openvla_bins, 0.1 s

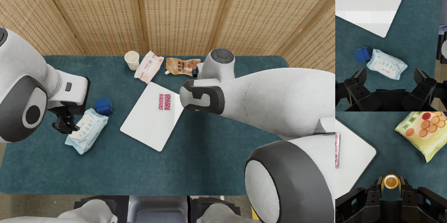R 150 -46 851, -3 36 93, 98 -15 9, 27. L -275 8 580, -1 34 94, -5 94 -34, 85. Camera 859, 1 -36 -93

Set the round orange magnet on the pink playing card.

107 126 129 128 128 128 39 128 128 128 128 128 128 255
